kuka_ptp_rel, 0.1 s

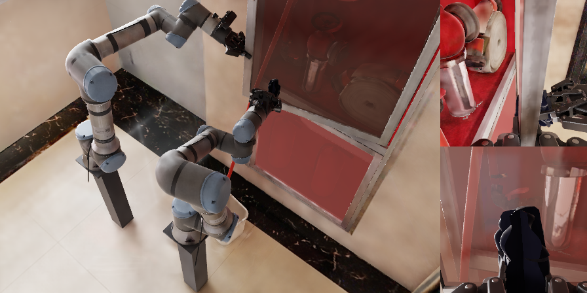R joints -75 -76 -136 16 88 0, 531 -294 1015, 94 22 -27, 23 -97 0, 36. L joints -99 -97 -84 -54 35 49, 550 -154 1139, 20 -86 -47, -97 -23 -1, 15. Camera -538 -906 2253, 47 39 -79, 64 -77 0

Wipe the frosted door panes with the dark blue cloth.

R: PTP_REL {A1 -1.30, A2 -0.63, A3 0.38, A4 0.23, A5 1.24, A6 -0.36}
R: GRIP(0.0)
L: GRIP(0.3)
